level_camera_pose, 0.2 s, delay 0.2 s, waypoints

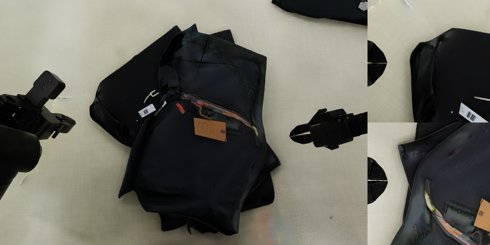R 318 710 238, -38 91 14, -26 -25 93, 0. L -327 709 272, 20 94 29, 73 6 -68, 0. Camera 836, 0 93 36, 100 0 0
R579678310462591514474475593000 L418677318520594529573506432000

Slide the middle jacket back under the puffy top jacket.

R577679310467594512467477592000 L420678319519595526571505429000
